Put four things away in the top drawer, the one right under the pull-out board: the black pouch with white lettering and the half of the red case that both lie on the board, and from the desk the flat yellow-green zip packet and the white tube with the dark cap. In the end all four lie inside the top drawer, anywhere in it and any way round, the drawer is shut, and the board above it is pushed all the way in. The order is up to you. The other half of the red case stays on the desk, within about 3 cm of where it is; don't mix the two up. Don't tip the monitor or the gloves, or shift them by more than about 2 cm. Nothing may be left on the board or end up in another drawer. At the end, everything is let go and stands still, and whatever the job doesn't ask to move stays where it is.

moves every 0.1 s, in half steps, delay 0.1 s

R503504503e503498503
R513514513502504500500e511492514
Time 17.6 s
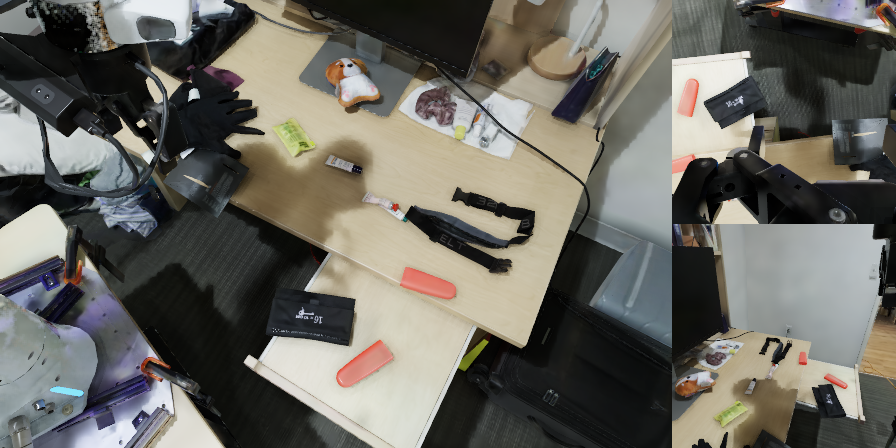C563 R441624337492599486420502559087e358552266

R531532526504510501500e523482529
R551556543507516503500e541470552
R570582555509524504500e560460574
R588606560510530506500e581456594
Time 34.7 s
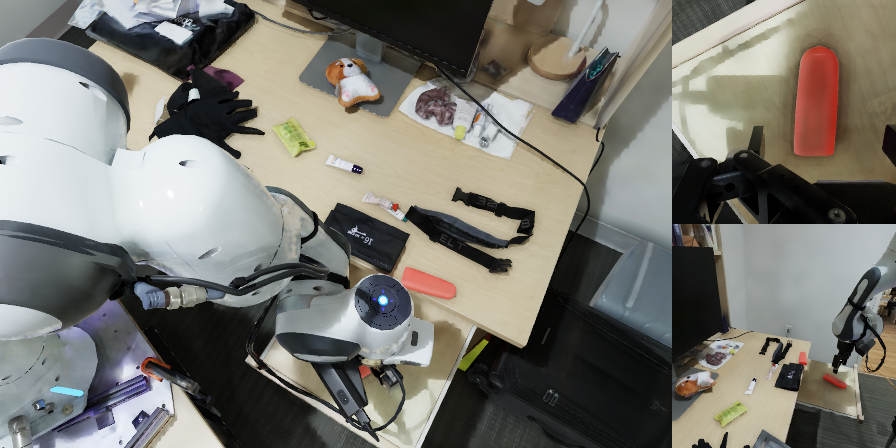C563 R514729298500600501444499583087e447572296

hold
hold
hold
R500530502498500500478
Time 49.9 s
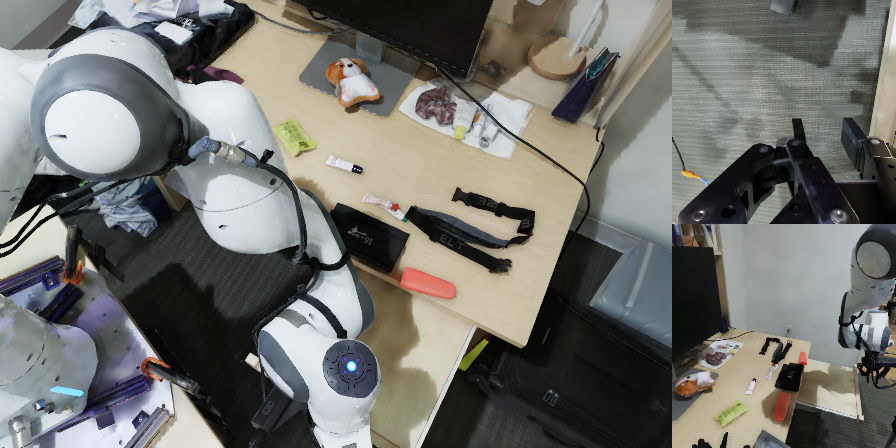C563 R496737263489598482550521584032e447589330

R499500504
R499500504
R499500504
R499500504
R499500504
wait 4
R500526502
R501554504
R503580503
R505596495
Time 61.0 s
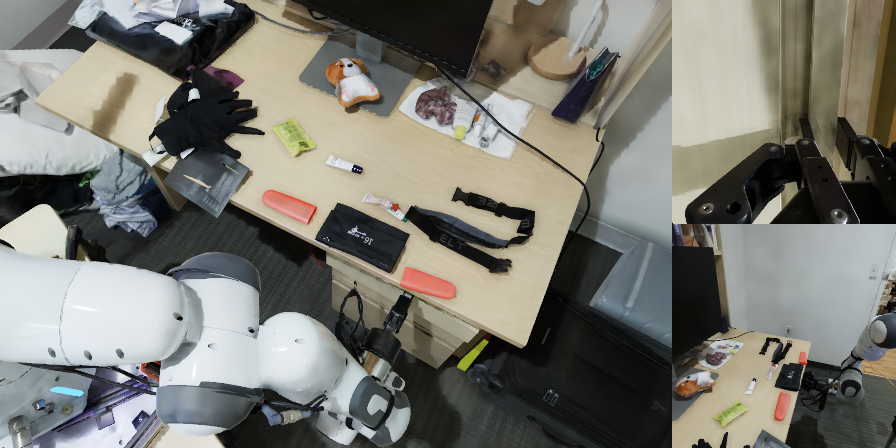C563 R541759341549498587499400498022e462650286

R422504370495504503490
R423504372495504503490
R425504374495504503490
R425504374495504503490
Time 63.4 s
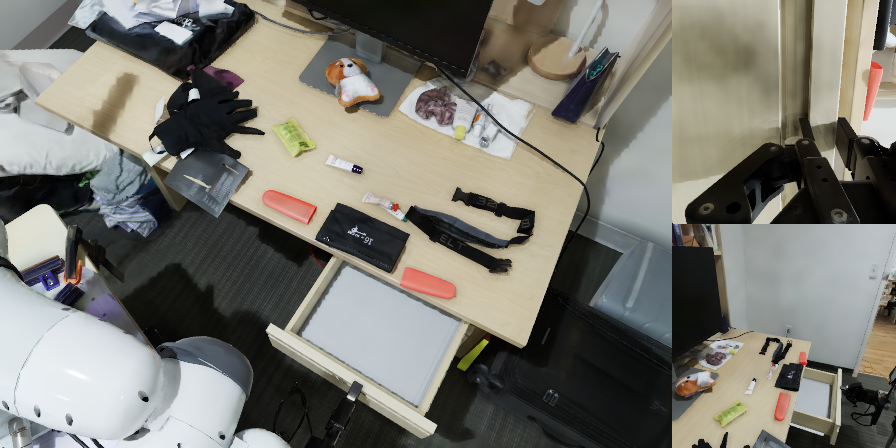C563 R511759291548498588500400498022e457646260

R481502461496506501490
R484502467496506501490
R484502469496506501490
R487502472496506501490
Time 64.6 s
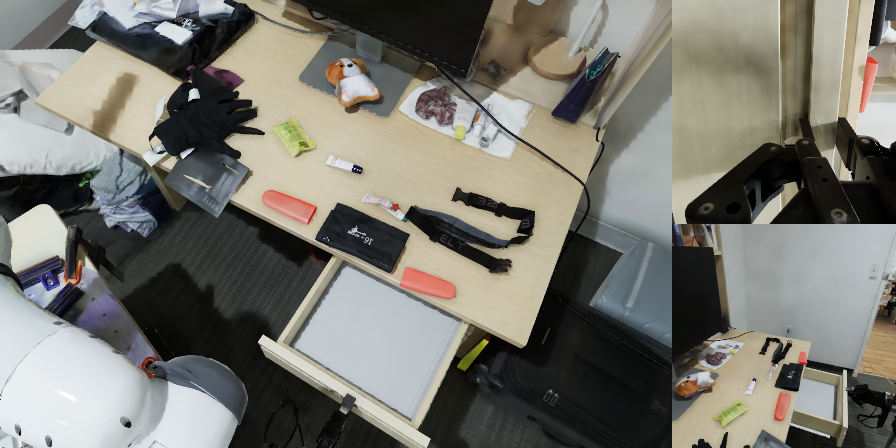C563 R508759286550500586500400500022e455645255

R505502505
R505502505
R505502505
R505502505
R505502505500500500514
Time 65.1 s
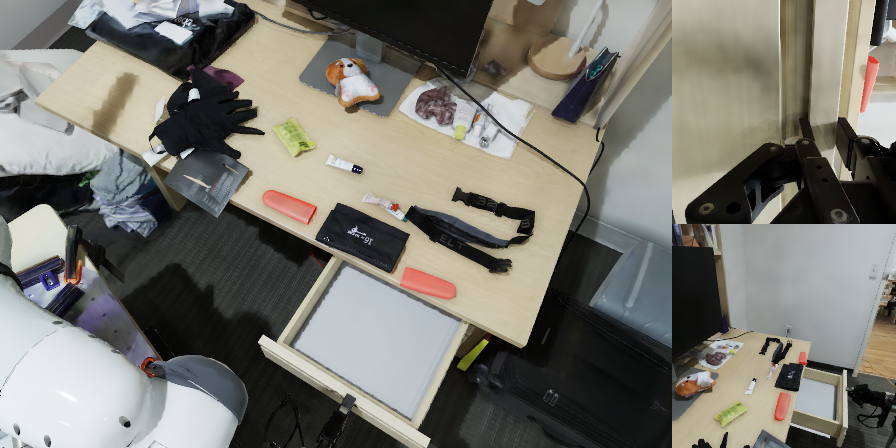C563 R508759286551500586500400500022e455644255

R505502505500500500511
R505502505500500500511
R500496508
R496492511506496499500
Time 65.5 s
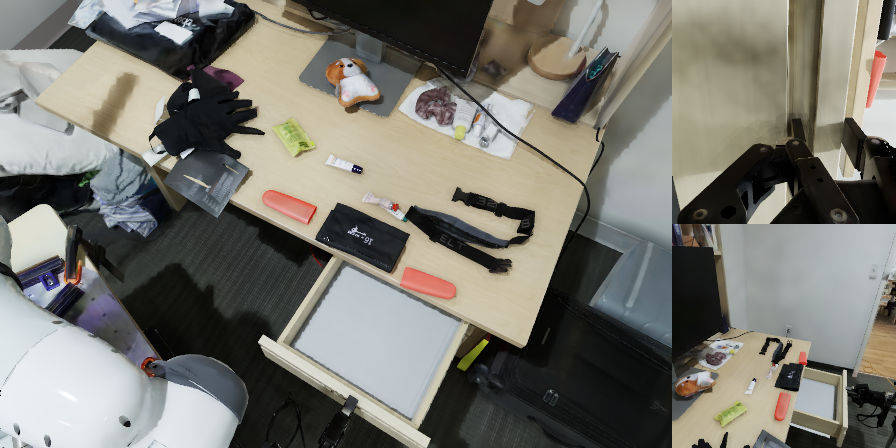C563 R509760285552502585501400502033e455644256

R494492510506496499500
R494494510506496499500
R494494508504496499500
R493496506
R495496503
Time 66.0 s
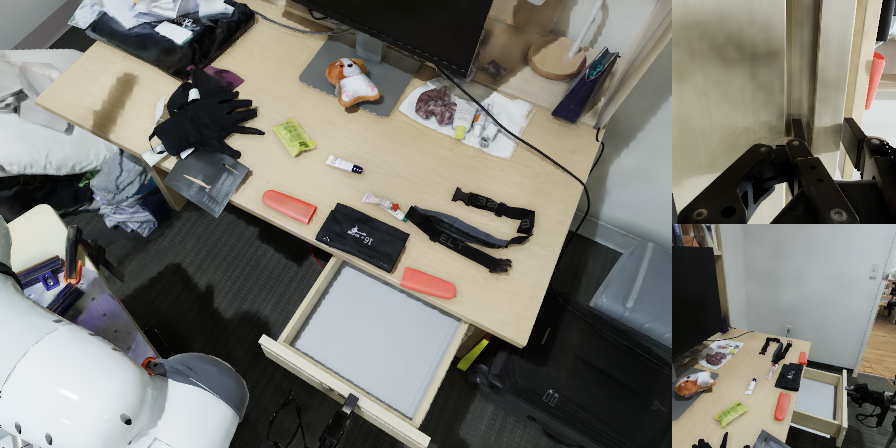C563 R509760286552501586500400501033e455644256

R495496503
R483498481
R472500459
R467500448
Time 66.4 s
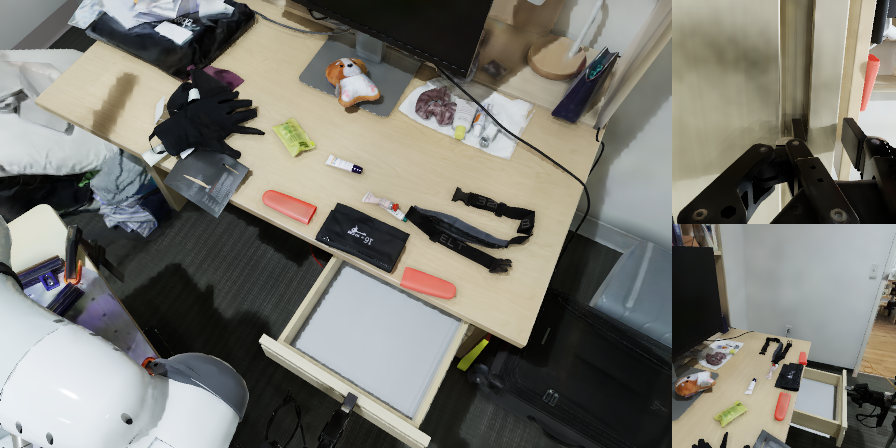C563 R508759286551500586500400500033e455644255

R470500443
R501476442487506507500
R530452444475512514500e518384496
R553428447462518523500e531330517
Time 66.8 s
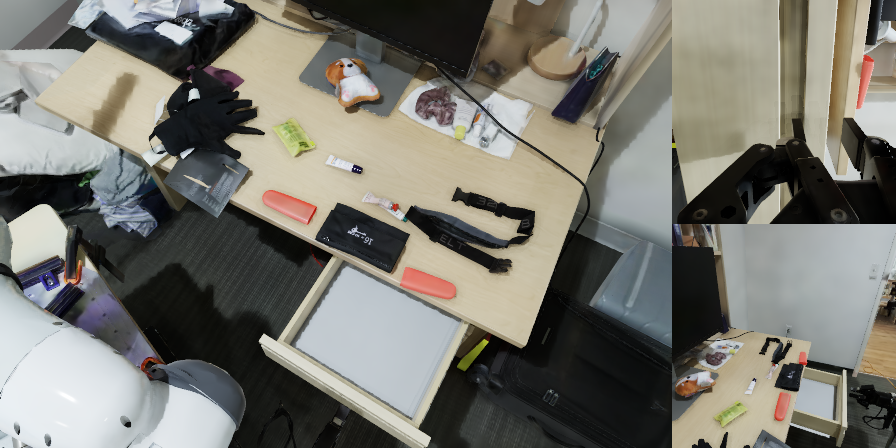C563 R506758279551503586501400503033e455640255

R566408450455522529500
R561396471452524532500
R546396493451526536500
R522404532454526540500
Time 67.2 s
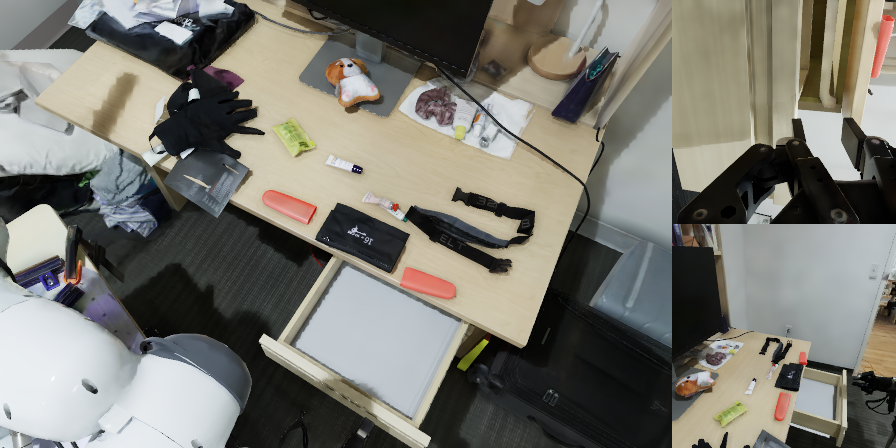C563 R519747272556527578513404523033e458619261

R502410561456528541500
R481422578464526539500
R468432583469524536500
R460440577475524533500
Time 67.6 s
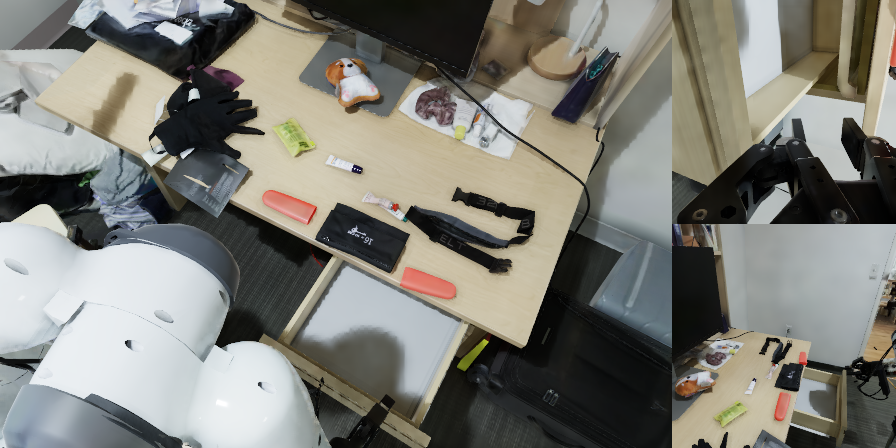C563 R524737284557550566532413539033e458595278

R461444571476524530500
R462446566478522530500
R466446563478522528500
R468446565478520528500
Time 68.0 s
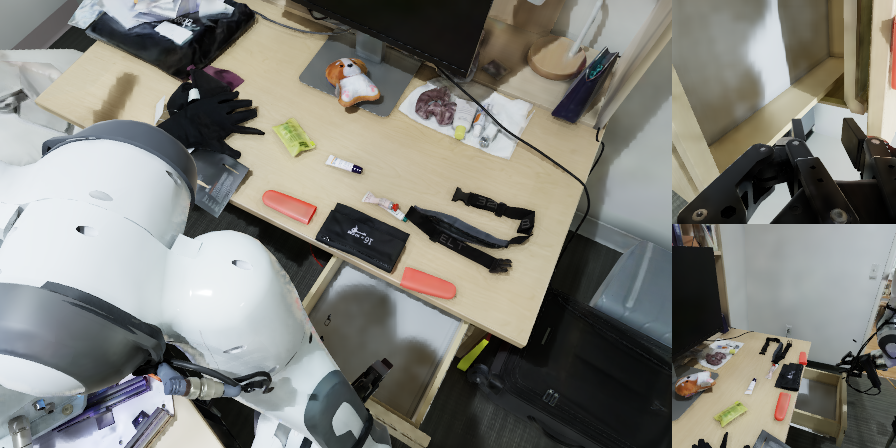C563 R522731298554564555546423544033e453581292

R470446566478520528500
R470448566478520528500
R470450566475518526500
R468452567475514526500
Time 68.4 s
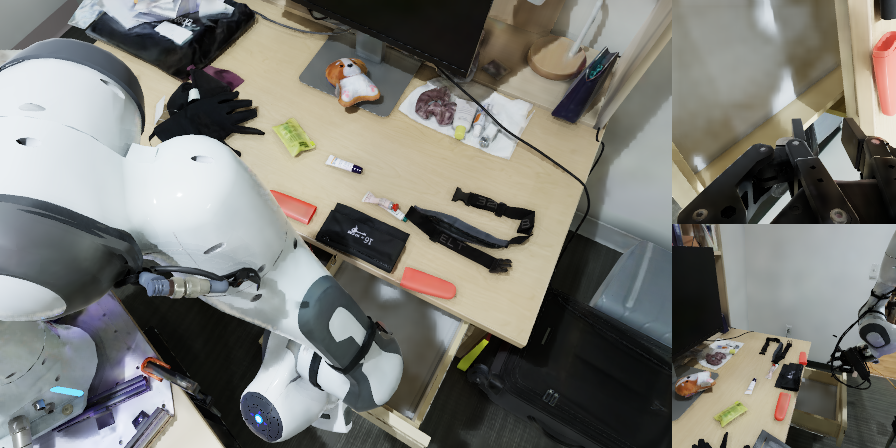C563 R521725311549575545558434548033e446573302

R470456565475512526500
R476460563471506527540
R480464562469500526540
R485468557469498524540
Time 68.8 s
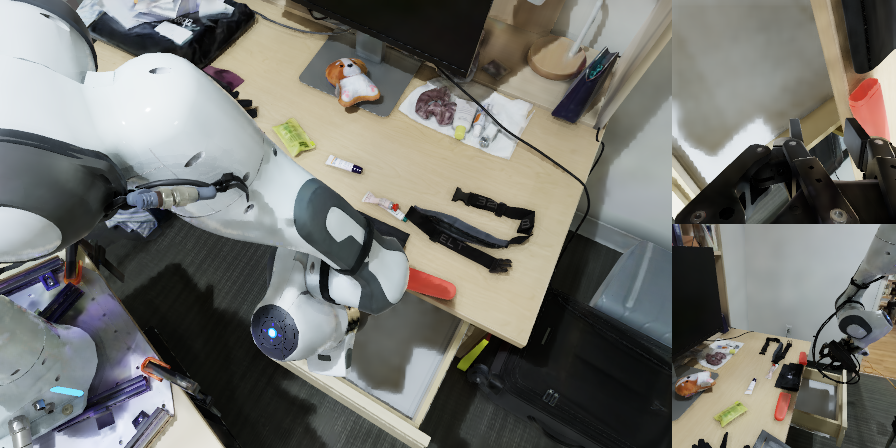C563 R518720326538585536566448554045e441569309

R487472550470494521540
R493478530475496514533e481490523
R495480522476494512524e474488531
R490484511480496511515
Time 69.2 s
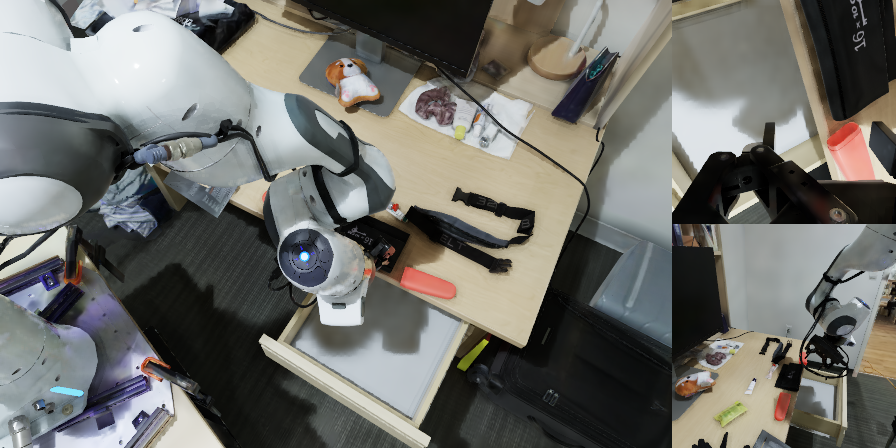C563 R517717338526593527567462564084e438568315

R485484508479496509507
R481482523474490512500
R479478542471482517500
R481478535476486514500
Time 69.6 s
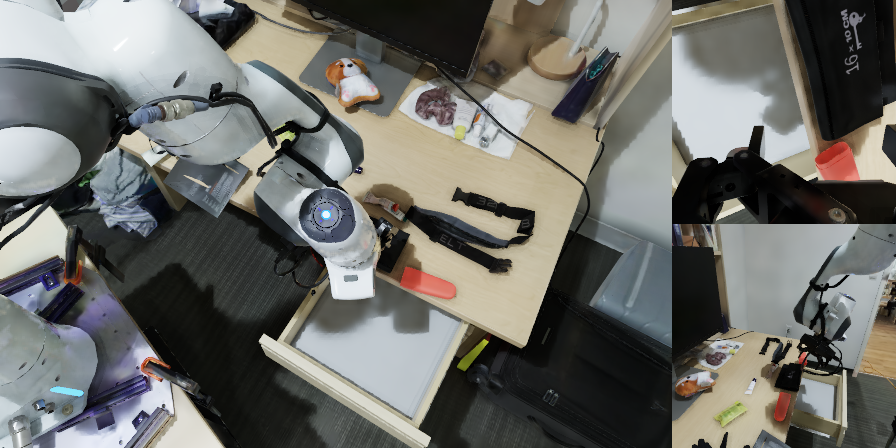C563 R516717343518596519564473572087e435568322

R482478539478484513500
R489480533480482513500
R498482527482482512500
R507486513487488507500
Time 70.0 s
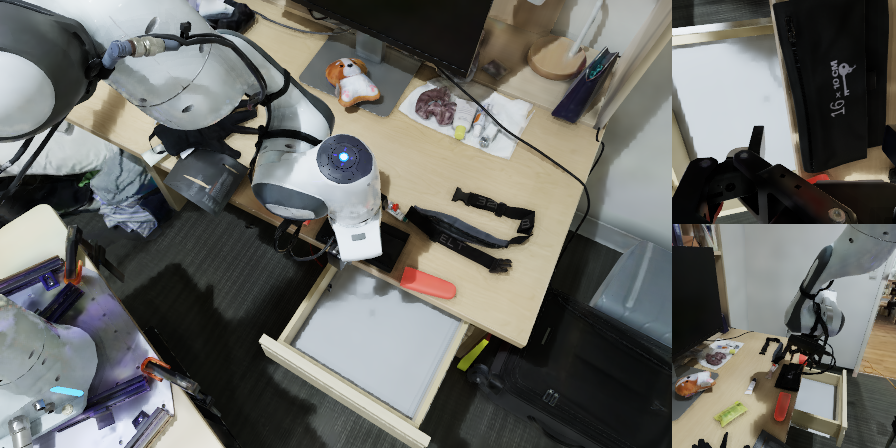C563 R512715352509599511557486581087e429568330

R509494510487490507500
R510498508487492507500
R511500510489492505500
R513500511491492504500
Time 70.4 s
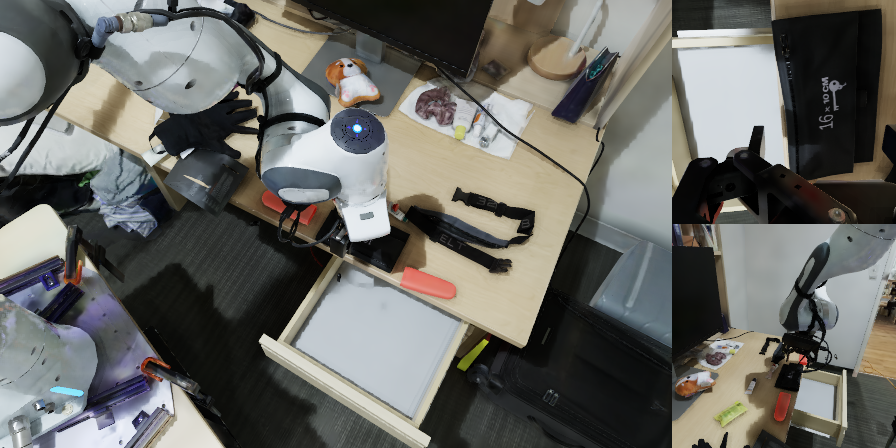C563 R511713356504600506553493585087e427568333

R511500510491494504500
R512500507491494504500
R512498506490494502500
R514498505492494502500
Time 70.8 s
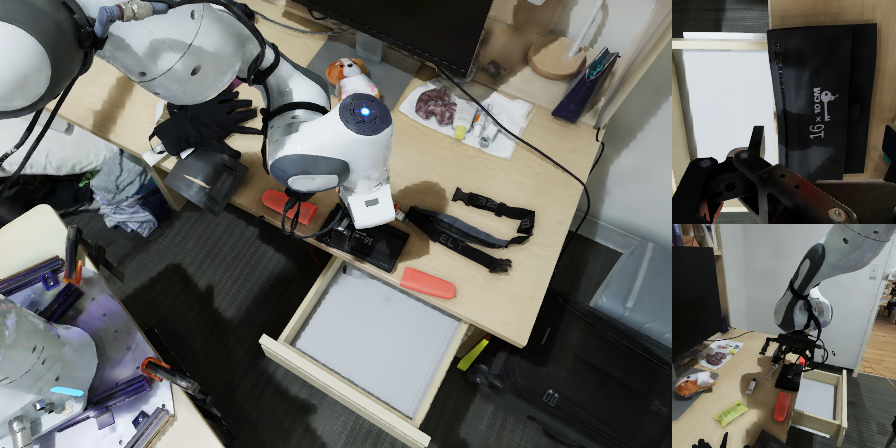C563 R510713359500600503549497587087e426570335

R512498499494496501500
R513500495
R514500491
R514498489
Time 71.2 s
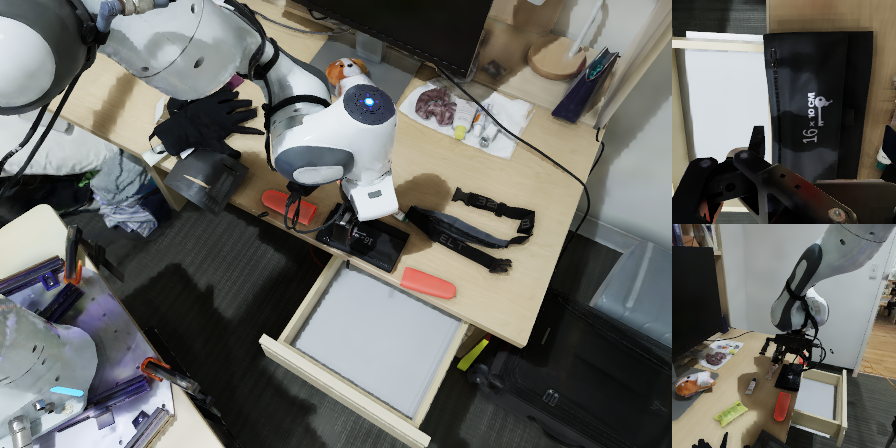C563 R510714360499600501547499588087e426571336

R514498489
R514498489
R510498491
R507500494
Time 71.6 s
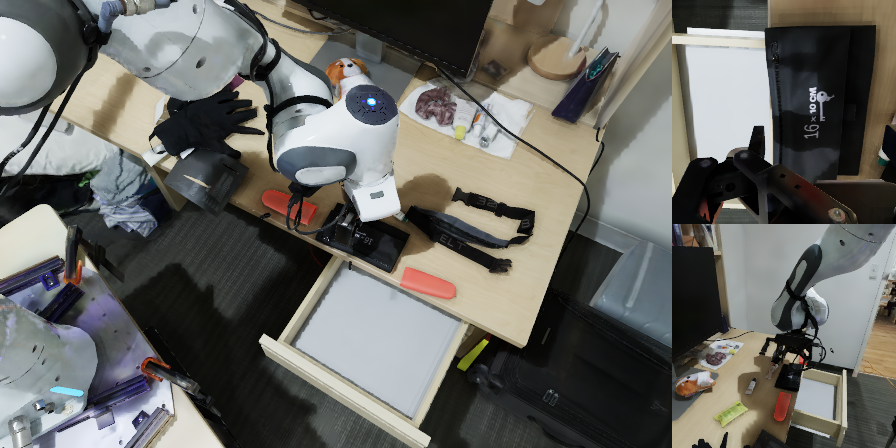C563 R512713359499600500547500588087e426571337

R503500497
hold
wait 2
R501530494500498500500
R504558489500496500500
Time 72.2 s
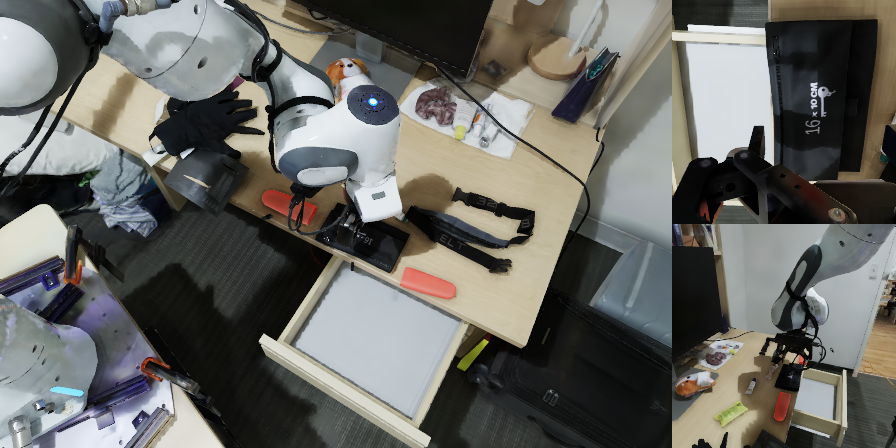C563 R512714359500600500548500588087e427572337

R504560491
R507578496501494498500
R509586504503494497500
R510572508505494497500
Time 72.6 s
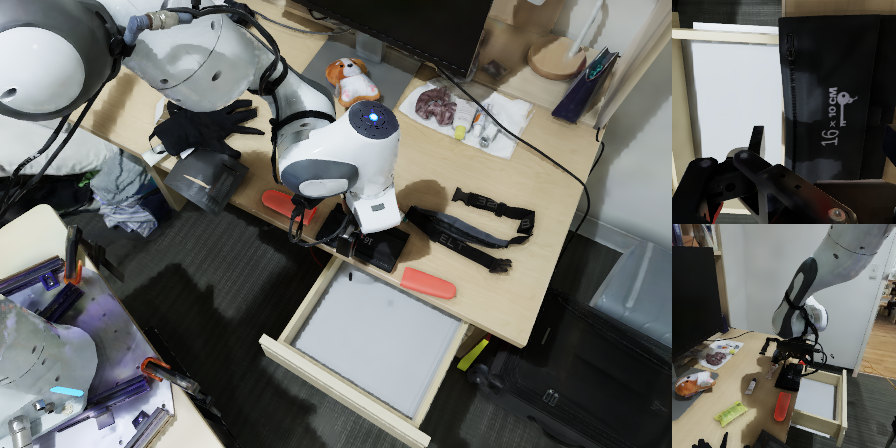C563 R511723356498600497547503588087e430577339

R511556510505496497500
R511540510507496494500
R511524512507498494500
R509516512507498496500
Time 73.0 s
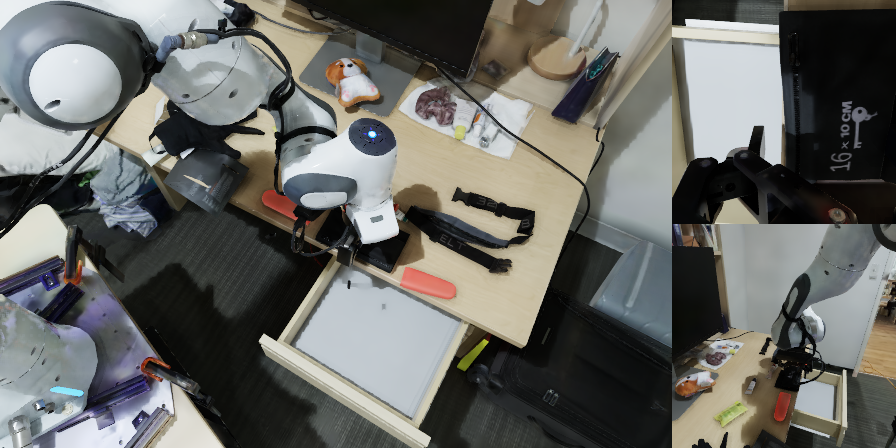C563 R512731356498600497546503589087e434582341

R507508511507498496500
R507504511507498496500
R506502509505498497460
R504502509505498497460
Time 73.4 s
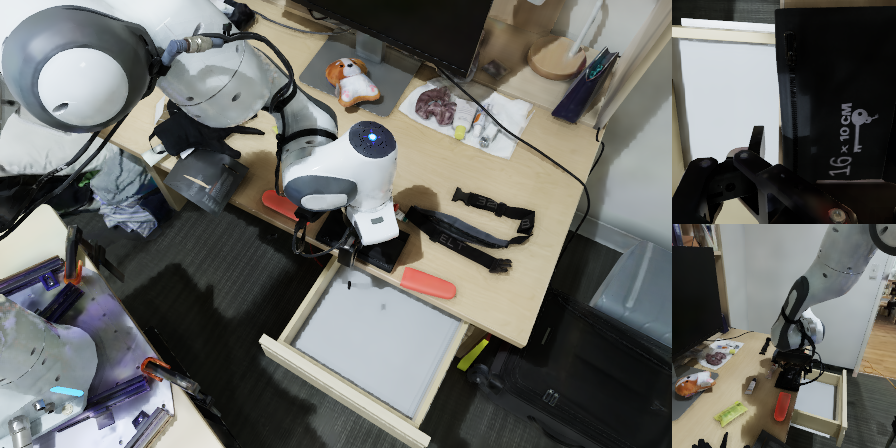C563 R512732356498600497546503589083e434583341

R504504509505498497460
R499506502503498497460
R493512497504498499460
R493512497502498500460
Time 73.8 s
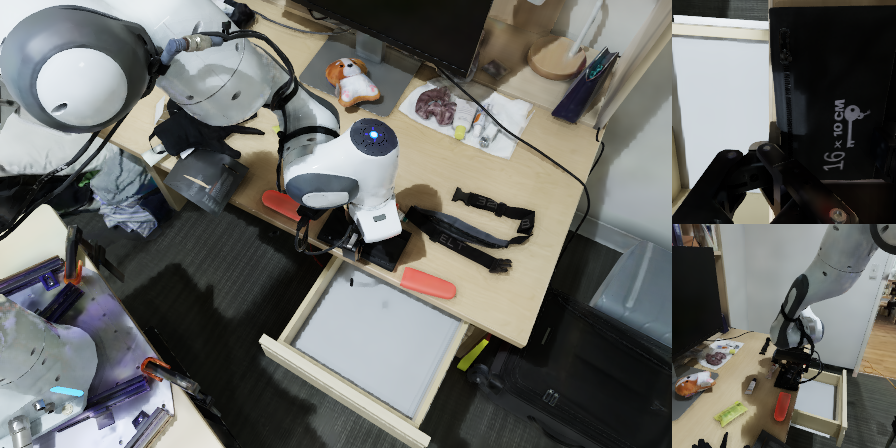C563 R514730357500600499546501589065e434582341

R491512498502498500460
R491510498
R491510498
R491510498
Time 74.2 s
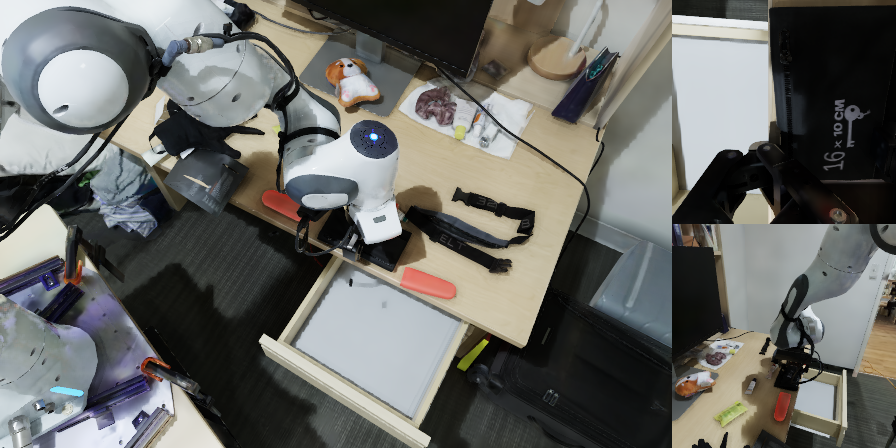C563 R514731357500600500545500589065e434582340

R491510498
R491462498
R491414498
R491416498
R486424495
R480446494
